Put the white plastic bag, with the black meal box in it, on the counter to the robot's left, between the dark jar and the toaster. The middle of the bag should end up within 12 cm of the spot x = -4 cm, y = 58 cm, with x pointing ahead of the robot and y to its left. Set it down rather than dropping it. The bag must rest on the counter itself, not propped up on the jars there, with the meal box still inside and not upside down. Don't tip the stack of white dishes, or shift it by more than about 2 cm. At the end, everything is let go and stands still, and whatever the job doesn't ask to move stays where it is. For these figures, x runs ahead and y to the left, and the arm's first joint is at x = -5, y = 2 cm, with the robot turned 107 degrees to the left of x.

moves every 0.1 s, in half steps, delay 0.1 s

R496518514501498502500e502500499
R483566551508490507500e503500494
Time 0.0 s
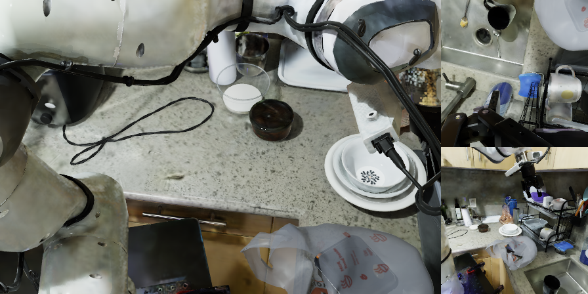C549 R575654363525593474504526596089e442586352

R456632601517480514500e509498488
R419700646523470521500e514498483
R427664615519476517500e510498485
R394688617521476520500e511498482
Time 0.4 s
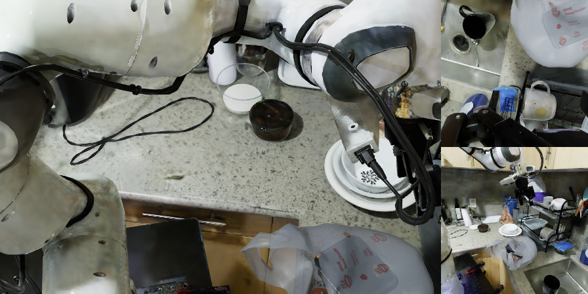C549 R567676380519597483491519598089e444586351

R360700613523478521500e512498480
R384652584520484516500e506500483
R356662574518482520500e506500483
R347652554517486518500e507500484
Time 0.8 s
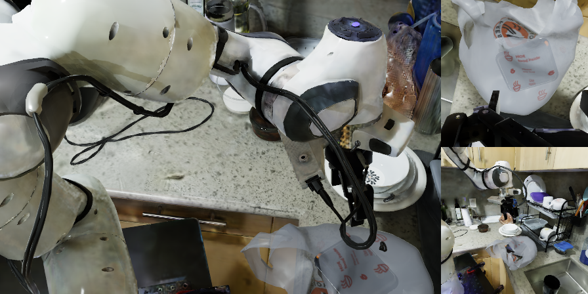C549 R549702395510599493479509597089e447585350

R344644542515488519500e507500484
R373612523511490515500e507500487
R424564508507494508500e501500490
R469524502506498503500
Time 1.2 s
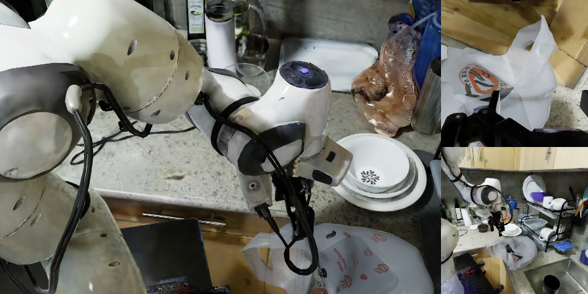C549 R529721400502600498473502596089e449585349

R494502501
R502494503
R502494503
R500494504
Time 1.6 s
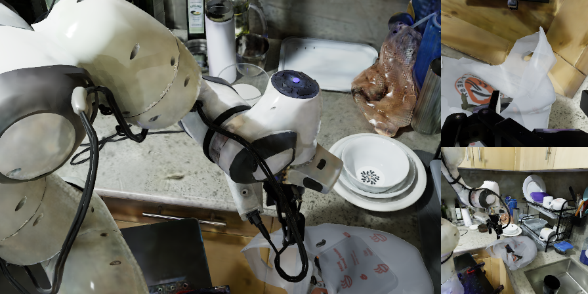C549 R528722400501600499474501596089e449585348

R499494503
R500496500
R500496500
hold
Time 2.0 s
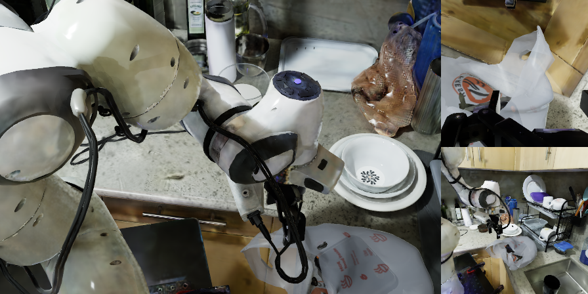C549 R528722401501600500473500596089e449585348

hold
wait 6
R500518500
R498538501
R498562501500502500500
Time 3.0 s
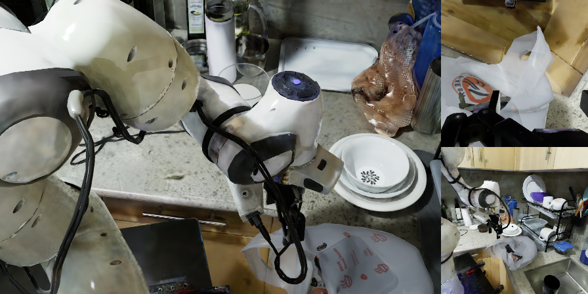C549 R528722401502600501473500596089e450585349

R499582503
R500588504
R503586505
R506574506
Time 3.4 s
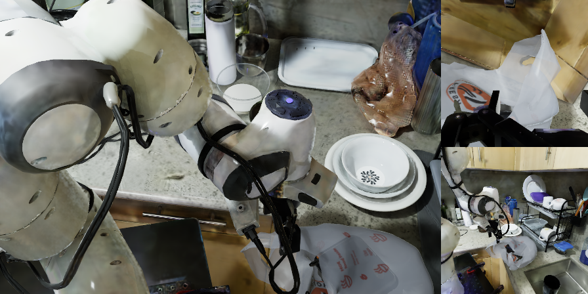C549 R527732400502600502473499596089e457585353

R507562505
R507542505497504502460
R509526504496504500460
R512514505497504499460
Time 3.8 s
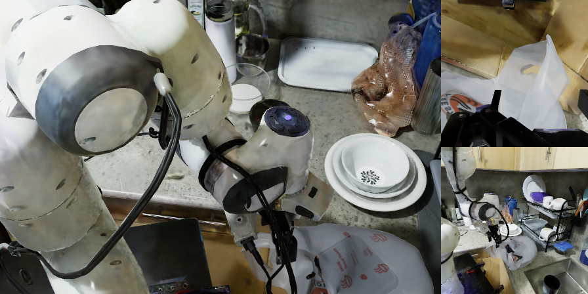C549 R526739400501600502473499596076e464586357

R513508507497502499460
R512506505497502499460
R512506505497502499460
R511508503497502499460
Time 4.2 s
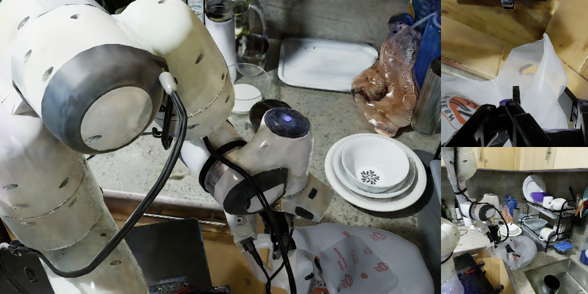C549 R527739401502600502474499597044e465586358

R508508502497500499460
R505506502498500501460
R503506501498500501460
R502504499
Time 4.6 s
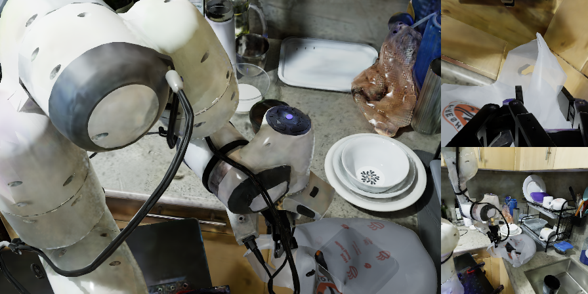C549 R528739401502600500475500597043e466586358

hold
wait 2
R499486498
R499470498
R499442498
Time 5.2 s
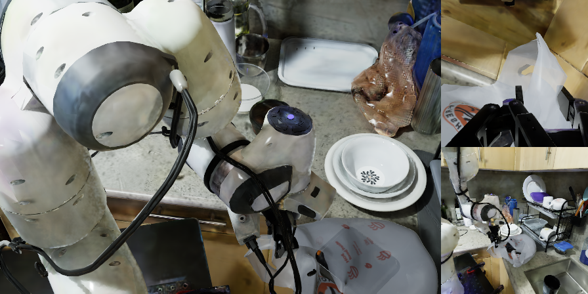C549 R528739401501600500475500597043e466586358

R497416499
R496384497
R492360498
R486354496
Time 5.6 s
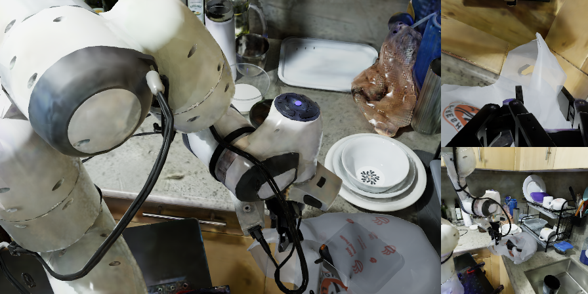C549 R530730401500600498475502597043e458585354

R480356497505500497490
R477394499508498498490
R474432503509498500490
R473464506508498502490
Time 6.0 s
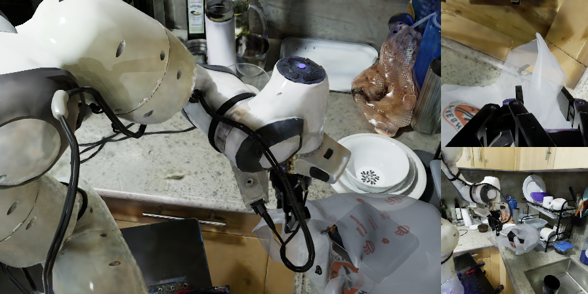C549 R531714400504600497476504597043e446586347

R472484507507496505490
R473492508507496505490
R474492508507496505490
R478490506506496503490
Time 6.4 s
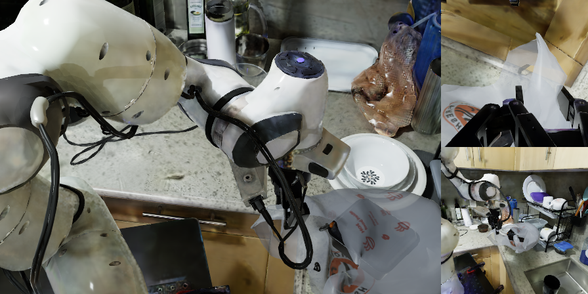C549 R529713400502600498475502597043e443586345

R485490502
R491490500
R497494499
hold
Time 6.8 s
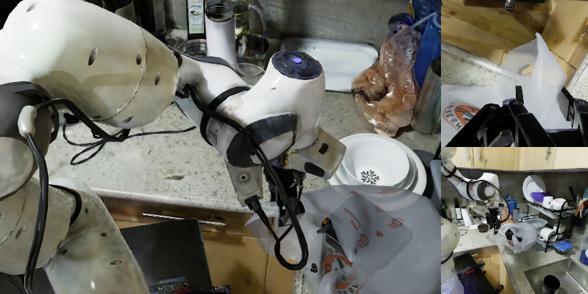C549 R527712401502600501474500597043e441587343

hold
R503504501
R503504501
R503504501
R503504501
R503504501
R503504501
R503502501
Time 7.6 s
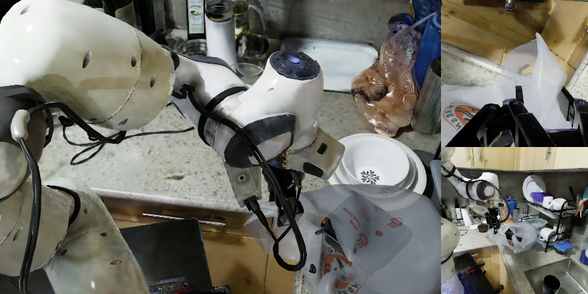C549 R527712400501600501474500597043e440587342

R504500503
R505500502
R505498502
R505498502
R505498502
R495492516500498500490
R484488529500494500490
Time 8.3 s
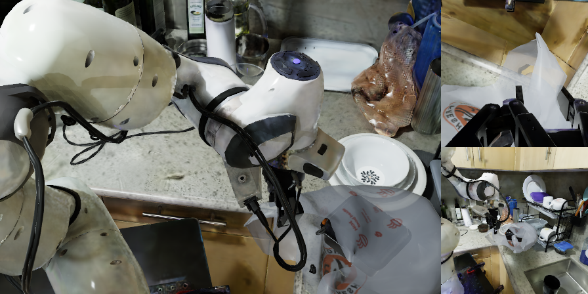C549 R527712401501600501474500597043e441587343

R465482552500490500490
R449476568500486500490
R449478561498488501490
R442476560498488501490
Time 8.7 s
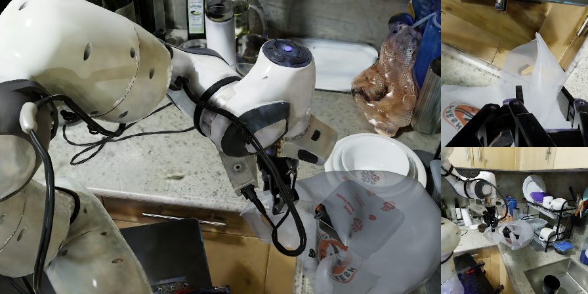C549 R524710407502600502468499595043e441587342

R438476560498488501490
R432476566498486501490
R426480569500486500490
R422484569500486500490
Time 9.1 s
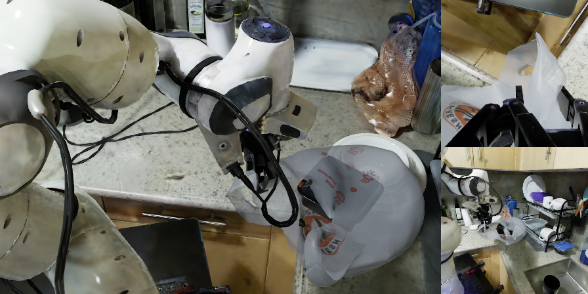C549 R515708419501600502459499591043e440587342

R421488567498486501490
R440492545498490501490
R440494545498490501490
R440498548498490501490
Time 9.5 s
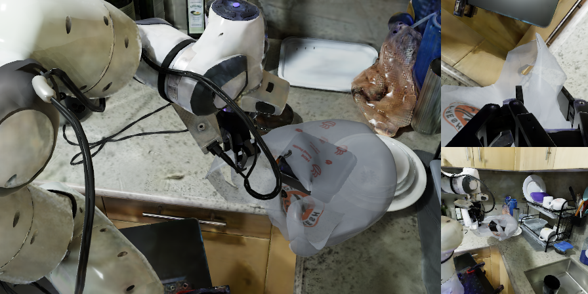C549 R506707428502600503452498587043e440587342

R429498558497488504490
R443500546497492502490
R440500548497492502490
R435502548498492501490
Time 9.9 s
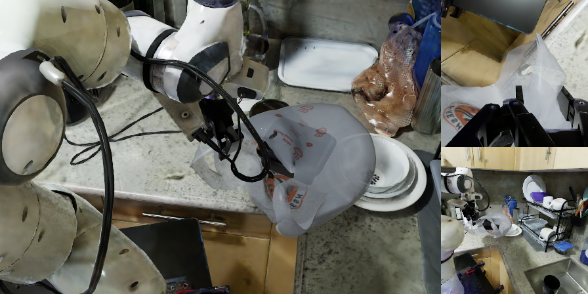C549 R498706435501600503446498584043e441587343

R423500555499490503490
R439500543499492503490
R436500545498492501490
R434500546498492501490
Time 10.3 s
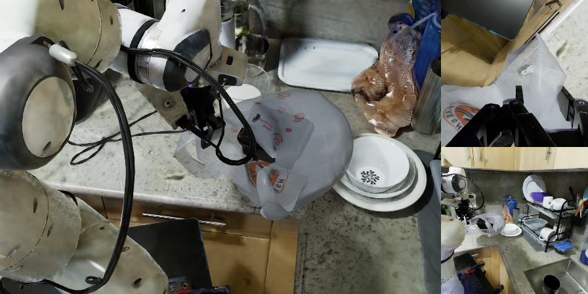C549 R489706442500600503440498580043e442586345

R422502553498490501490
R437502540498494501490
R433502540498494501490
R429502542500492500490
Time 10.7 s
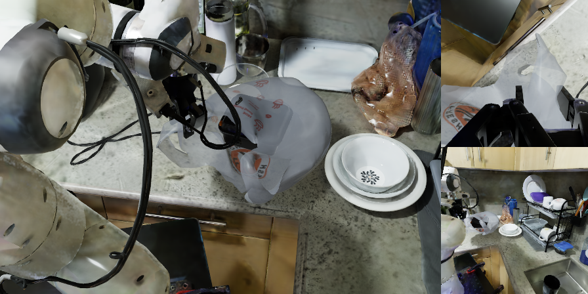C549 R479706449500600503435498576043e443586347

R419500548501490502490
R435500536501494502490
R432502538500494500490
R429502537500494500490
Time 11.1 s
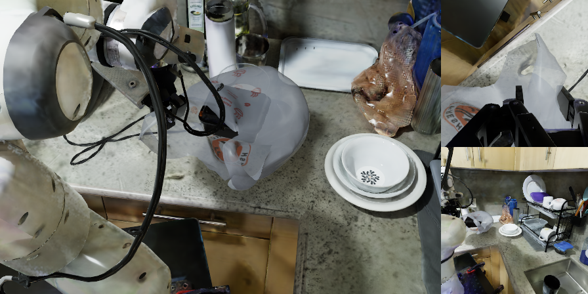C549 R470706454499600503431497572043e444586350

R417502544500492500490
R435502535500494500490
R430502535500494500490
R427504534500492500490
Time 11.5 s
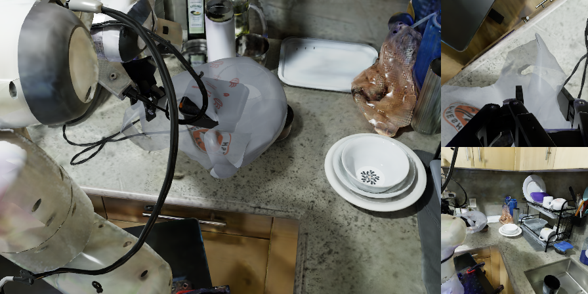C549 R459706460499600503427497568043e445586353

R418504537502492499490
R435504527501494497490
R432510527501494497490
R431516528501492497490
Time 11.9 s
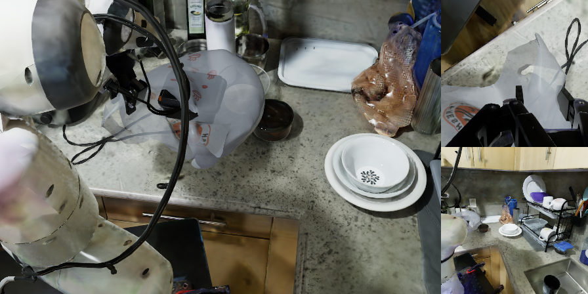C549 R448706464497600504424496565042e446586357

R421522531500490496490
R440520524500494496490
R441532522500494496490
R443544521500494496490
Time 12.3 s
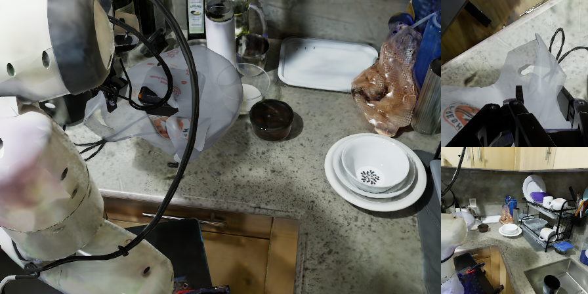C549 R438709468497600504421495561042e448586362

R436556520501494497490
R437574519499494498490
R447588516
R457590513499498498490
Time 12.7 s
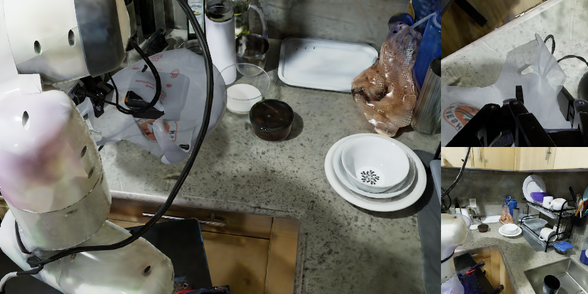C549 R431716470498600504419496558042e451587369

R471588509
R479578507
R487564505
R491552505
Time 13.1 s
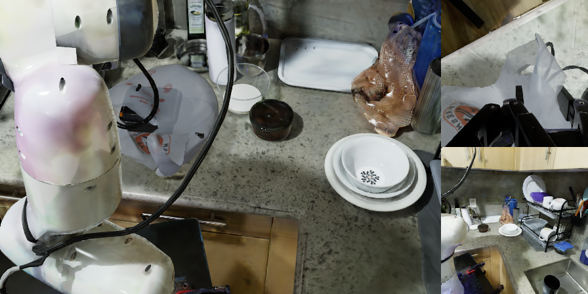C549 R427729470498600503418496557042e457590380

R494532506
R495526503
R497520502
R497520502
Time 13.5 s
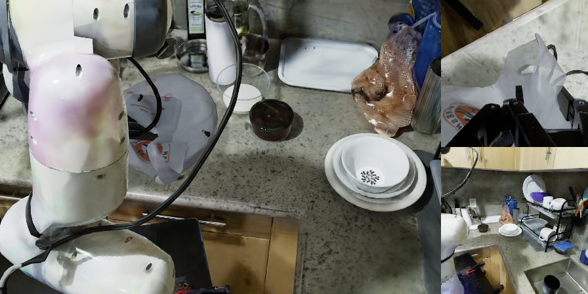C549 R427735471497600503418496557042e460593387

R497520499
R497522499
R497522499
R497520499
